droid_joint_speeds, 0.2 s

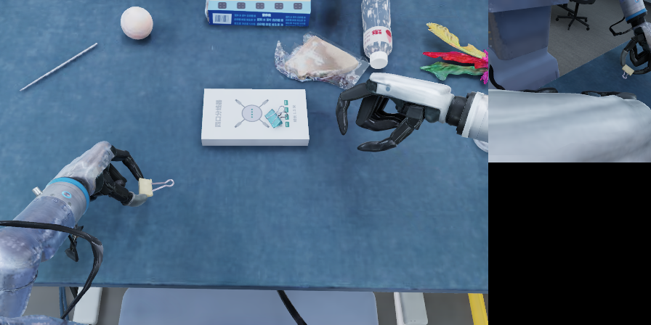R joints 31 -75 21 -67 36 -58 -91, 326 -129 181, -64 69 -34, 68 72 18, 24, tips -14 102 102, -34 125 126, -33 76 79, -49 76 68, -62 75 55. L joints -28 -91 -11 -121 25 77 29, 296 181 60, 5 -73 -68, 94 28 -22, 31, tips 5 96 112, 24 124 139, 30 74 94, 41 75 75, 56 74 64. Camera -4 2 715, 47 2 -88, 5 -100 0

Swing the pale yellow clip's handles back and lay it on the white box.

[-0.17, -0.22, 0.09, -0.22, 0.12, 0.20, -0.24, 0.79, 0.000, 0.000, 0.000, 0.000, 0.000, 0.000, 0.000, 0.000, 0.000, 0.000, 0.000, 0.000, 0.000, 0.000, 0.000, -0.45, 0.35, -0.53, -0.30, -1.28, -0.35, 0.05, 0.85, 0.000, 0.000, 0.000, 0.000, 0.000, 0.000, 0.000, 0.000, 0.000, 0.000, 0.000, 0.000, 0.000, 0.000, 0.000]
